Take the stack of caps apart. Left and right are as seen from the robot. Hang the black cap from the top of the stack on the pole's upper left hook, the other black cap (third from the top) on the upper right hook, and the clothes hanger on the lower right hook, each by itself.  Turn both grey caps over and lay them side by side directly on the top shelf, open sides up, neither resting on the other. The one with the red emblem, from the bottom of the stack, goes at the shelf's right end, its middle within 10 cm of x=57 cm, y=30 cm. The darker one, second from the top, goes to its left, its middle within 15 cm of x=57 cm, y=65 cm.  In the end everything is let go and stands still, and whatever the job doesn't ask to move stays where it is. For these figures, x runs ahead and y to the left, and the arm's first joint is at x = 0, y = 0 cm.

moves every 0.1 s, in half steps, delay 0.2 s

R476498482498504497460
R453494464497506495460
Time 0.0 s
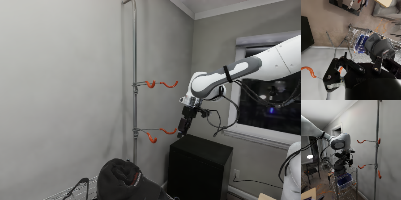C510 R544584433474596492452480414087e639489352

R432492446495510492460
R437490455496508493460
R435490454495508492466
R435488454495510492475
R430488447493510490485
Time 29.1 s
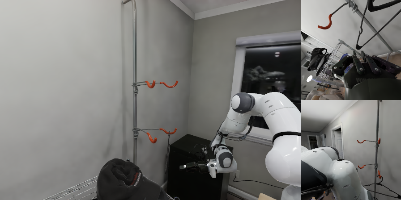C510 R554654473401514504513579560027e632533428

R498468420489480483500
R497466418489480483500
R494464413486480483500
R492460403485478481500
R495468422489482483500
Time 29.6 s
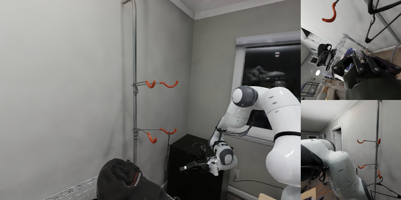C510 R552648460402518492512584554027e629524422

R494464421491482482500
R494462416489480483500
R491458406488478482500
R494466425492484484500
R492462424492484484500
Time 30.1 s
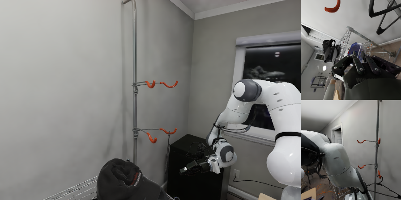C510 R549643448404522482511587548027e626517417

R490460418490482485500
R486456409489480483500
R491464427493484485500
R490462426492484484500
R488458422492482484500
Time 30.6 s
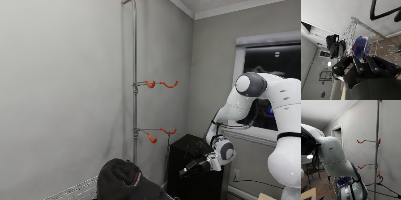C510 R545637433408525471512590541027e622509409

R486454412489480483500
R491464430495484484500
R488462429495484484500
R487458425493484485500
R484452415492482484500
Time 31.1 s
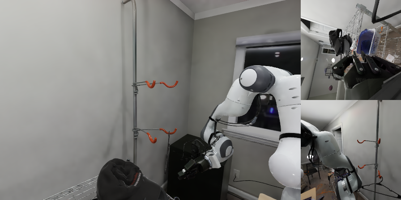C510 R541631422411527463514593535027e620504401

R490462433494484487500
R481448419493482485500
R473436406489480483500
R460420390486476483500
R452408381485474484500
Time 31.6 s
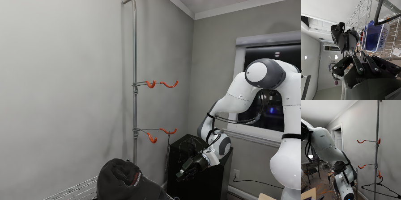C510 R536624409416529453517595528027e618498390

R445396385485476484500
R442392392485478484500
R464418426492486488500
R483446456498492494500
R500470481
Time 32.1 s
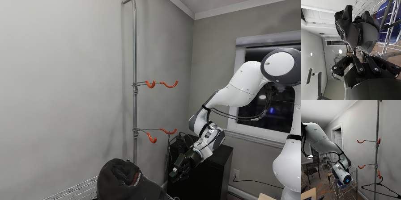C510 R524609390427530438523595520027e616492376

R506482491
R506488494
R504486495
R503486498
R502488499
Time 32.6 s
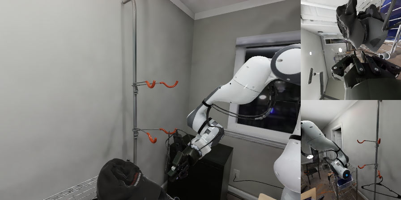C510 R524606387429532438524595521027e617491370

R500490500
R499494498
hold
hold
hold
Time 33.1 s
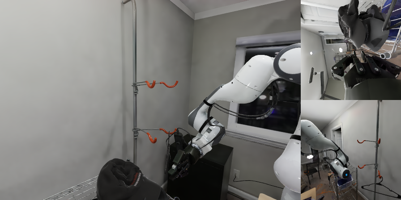C510 R524604387428531438523595521027e618490369

R497504499
hold
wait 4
R492514505494500513500
R485526507490500528500
R480538510486498540500
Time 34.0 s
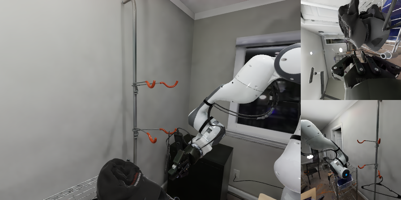C510 R524604387428531438523595520027e617491371

R476546515485498547500
R471550521483498551500
R470550527483498554500
R465542523485500547500
R462536515487500539500
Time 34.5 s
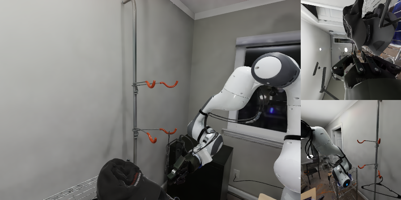C510 R522609386424511436502599514027e613497386

R458520501492500529500
R455506489496500519500
R454494480499500513500
R455488474501498509500
R467490478504498507500
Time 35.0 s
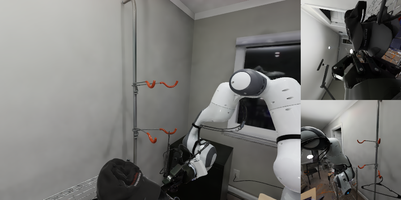C510 R516615386423492437485599506027e607509404

R476494485503498505500
R485500495505500504500
R490502499
R481492500496500505500
R469480501485498507500
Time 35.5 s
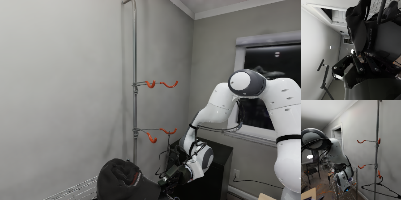C510 R512613383424491436484599505027e604510404

R463472498479498509500
R460470500475496509500
R467478500479496509500
R473484503484498508500
R482490505489498505500
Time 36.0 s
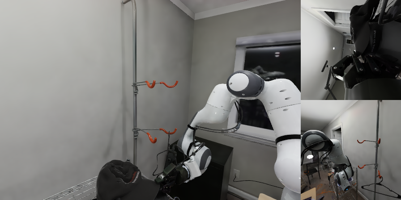C510 R508610383425483436481598496027e603511405

R486492504493500504500
R488492503495500503473
R488494503496500505473
R489494502498500504476
R491494504498498504486
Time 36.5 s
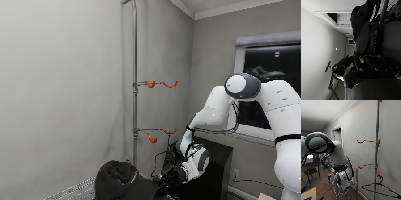C510 R507609383425480437480598492019e603513407

R493500507498500501492
R497504509500500500493
R500506507500502500493
R502506506500502500493
R503506505
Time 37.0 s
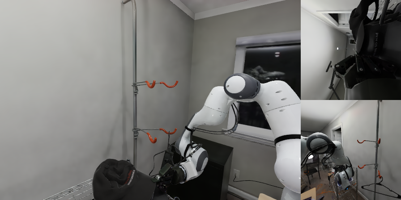C510 R505608382426477437478597491006e602514408

R503506505
R503504505
R502504503
R502504503
R502504503
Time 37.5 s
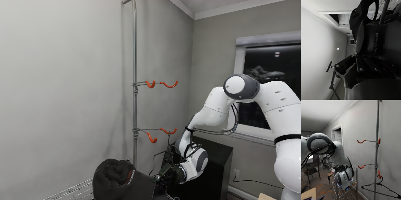C510 R505608383426477437478597490006e602515408

R502504503
R504504502
R503504501
R503504501
R502504499
R502504499
R502504499
R502504499
R502504499
R502504499
R502504499
R502470499499496506494
R503438498496496512494
R503392498494492523494
R503348498491490534494
R511332502497490540494
R519334504503492541494
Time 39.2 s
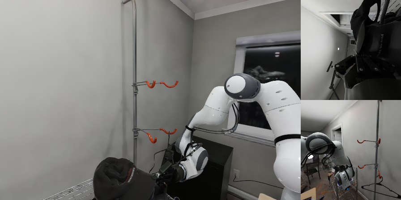C510 R505604385426474438474596490006e604513408

R534360516514498541494
R549382528523504543494
R559398536530506543494
R565408541533508543494
R565410541533508543494
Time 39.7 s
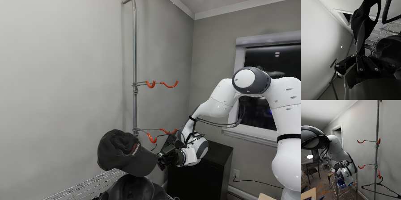C510 R509584394430465437453588503006e610507403

R562410541535508544494
R560410538535506544494
R560410538537506543494
R558412539536506541494
R557414540536508541494
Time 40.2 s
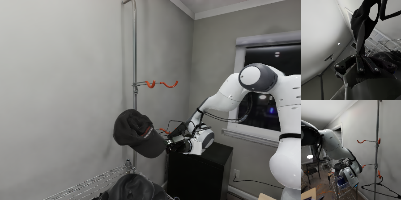C510 R519575408429466438438572531006e616503400

R554414539536508541494
R552416540534508542494
R548418541536508541494
R546422542536508541494
R542426547535510539494
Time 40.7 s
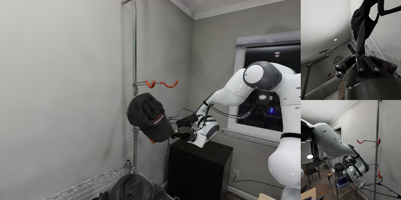C510 R528566422427467440432548556006e621501398

R537428550533510540494
R528432551530510540494
R518438546526508536494
R509446540519506533494
R499452532512504530494
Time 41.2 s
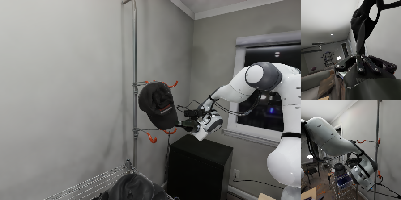C510 R535560437424469443436520574006e624501399

R493456526507502529494
R490460521503502527494
R490460518499500524494
R490462514498500523494
R491460513499498520494
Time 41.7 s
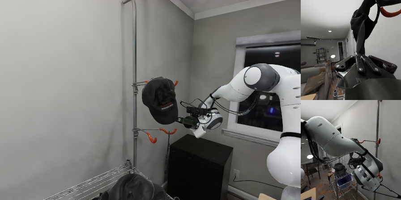C510 R535558444423468445440507580006e625503401

R492462510499498520494
R492462510499498520494
R493462507497498518494
R493464497498494516494
R493466493497492514494
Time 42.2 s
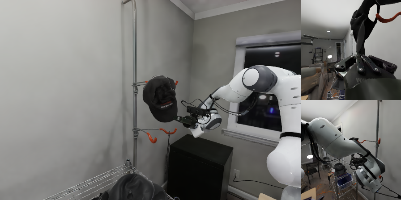C510 R534558448422465448444502583006e625504403

R494466487496492512494
R493466485496492512494
R493466485496492512494
R493466485496492512494
R494468483496490512494
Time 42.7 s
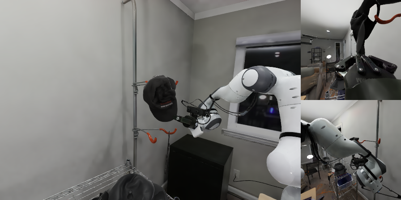C510 R534557450422465449445501584006e624505404

R493476485495492508494
R495486492496494505494
R499494498
hold
R502500503
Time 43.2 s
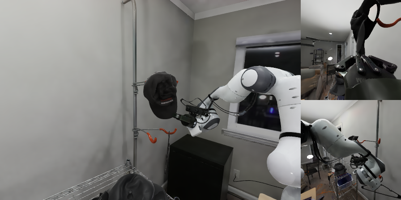C510 R533554447426460447442499582006e624505404

R502500503
hold
hold
hold
hold
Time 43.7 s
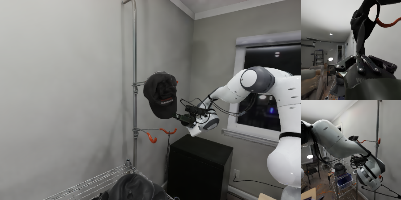C510 R533553447426459446441500581006e624506405

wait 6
R498520504497496507494
R495540510493494514494
R490558518494492516494
R486568523495494515494
R486556519499494513494
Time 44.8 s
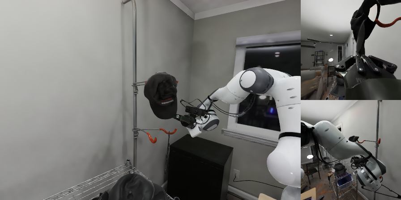C510 R533555448427457447441501581006e623507407

R485548514503496508494
R488540510506496506494
R488536508508496505494
R489530502509496503494
R491530501508496502494
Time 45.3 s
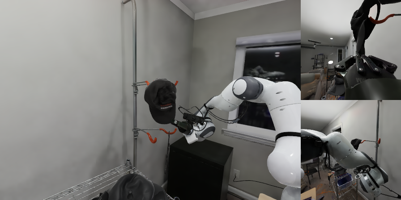C510 R531564453430450449440501580006e622516416

R492534503507496500494
R492536503506496498494
R493540504506496498494
R492542505506498498494
R493544504505498497494
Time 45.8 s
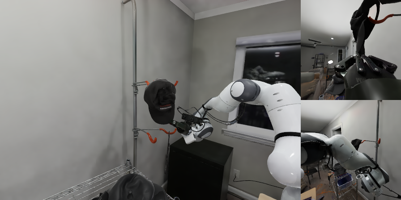C510 R530565455431450448440499580006e621519418

R494542502
R497542499
R499542498
R498540497504498495494
R500540496504498495494
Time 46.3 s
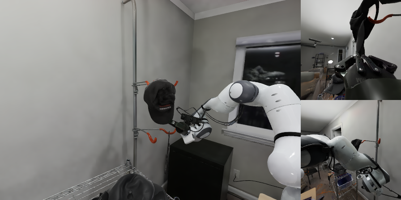C510 R529565456432449447440498580006e621521419

R500540496504498495494
R500540496504498495494
R501540494504498495494
R501540494503498493494
R500538493503500493494
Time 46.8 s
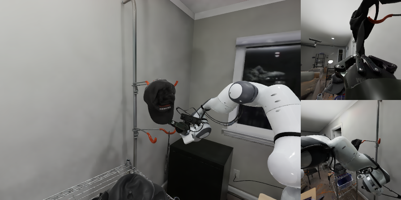C510 R529565456432449447439498579006e621521420

R502538492503500493494
R502538492503500493494
R502538492503500493494
R502522492503500493494
R502504492503500493494
R503492486501500494494
R506480480500500493494
R509470473499500491494
R511460465498500489494
R507464467499502491494
R506470472500502493494
R500480478
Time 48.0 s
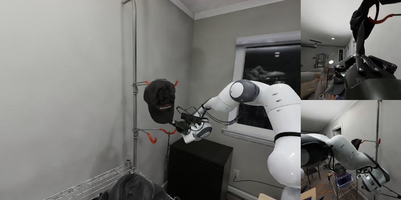C510 R530563455432450446438500579006e621519418

R499486484
R499490487
R498490489
R497490492
R497492495
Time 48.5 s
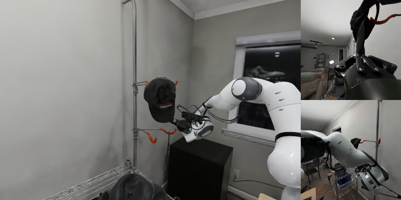C510 R531561453432451446438500579006e622516416

R496494498
R496498500
R497502502
R498504504
R499504503
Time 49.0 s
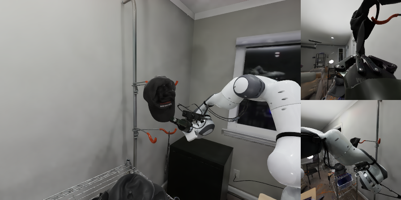C510 R530560451430452447439501579006e622514414

R499502503
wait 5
R498512501
R496520500502498503494
R496520500
R494524499
R493524497505496504494
R494524494507496503494
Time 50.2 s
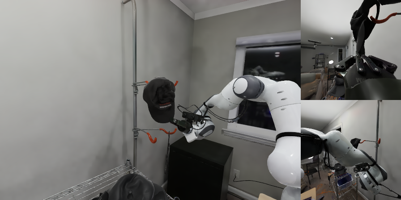C510 R530562452430451448440503580006e622515415

R494524494508496505494
R496526493509496503494
R497528492508496502494
R499524491508496502494
R498520489508496502494
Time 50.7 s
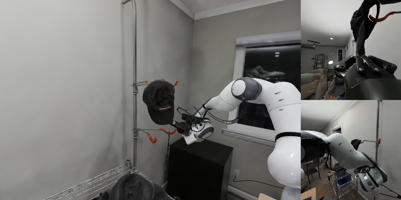C510 R530565453430450449440503580006e621517417

R500516488510494501494
R500514488510494501494
R500512488510494501494
R500512488510494501494
R500510488507496500494
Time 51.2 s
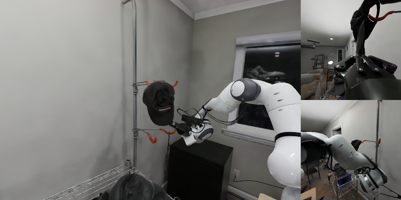C510 R529566453430450449440502580006e621518417

R501510490504496500494
R502508492
R503508491
R505508492
R505508492
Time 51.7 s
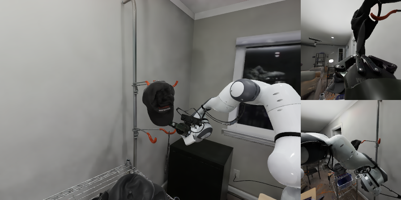C510 R529566452431452446439499579006e621519418

R506508494
R504508495
R504508495
R504508495
R504508495
R505508497
R503514498
R502518499
R498524501
R497528502
R498528501
R500526500
R502526499
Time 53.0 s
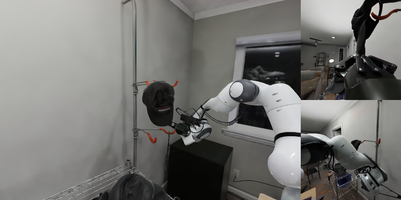C510 R528567452432451445438498579006e620519418

R502526499
R503526498
R503524498
R503524498
R503524498
R503524498
R503524498
R503524498
R503524498
R503524498
R502514499
R502504499
R502504499500502496538
R502504499498502497538
R500502500498502497536
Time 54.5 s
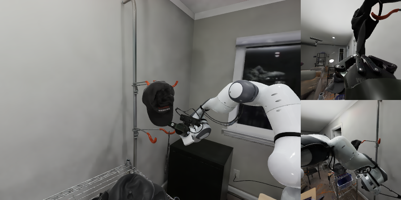C510 R528567452432451445438498578006e620520419

R497494507497504499527
R497488509497506499518
R497486509498506501509
R497486509
R497484509
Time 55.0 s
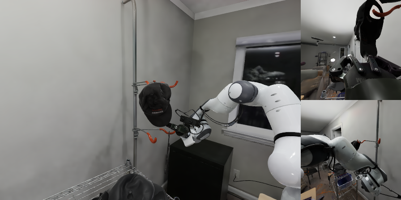C510 R529569451433452444436499577044e620520419

R497484509
R497486507
R498490504
R498494501
hold
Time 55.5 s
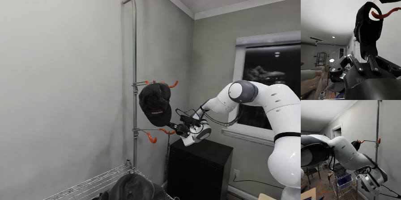C510 R528568452432452445438498578044e620520419

R521514518
R541530533
R558542546
R566558543496496493494
R568568535493492490494
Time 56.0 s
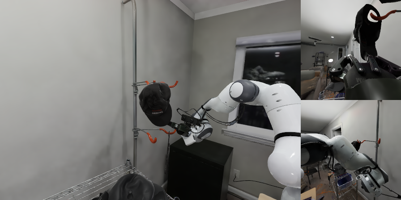C510 R531569455429452448441499581044e621520419

R546568501485488481500
R526564474480486473500
R507560448477486465500
R496560431475488457500
R494556421474490452500
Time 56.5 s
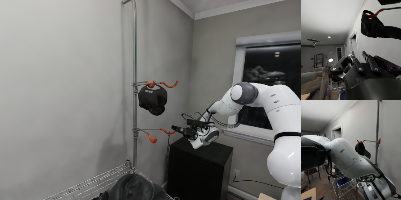C510 R539579458424456452442515580038e624520420

R495550415476490451500
R496546412476492449500
R499544413476492449500
R499544413476494449500
R501542413475494450500
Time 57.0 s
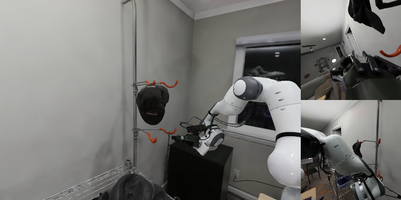C510 R537590446414471458449545573038e623513413

R500542415475494450500
R499540417476496451500
R497540418476496451500
R497538421474498452500
R496534424474500452500
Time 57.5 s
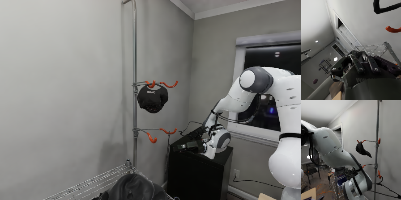C510 R537599431409491460466570563038e622503401

R494532428474502452500
R492530432475502454500
R491528434475504454500
R489526435475504454500
R486526438475504454500
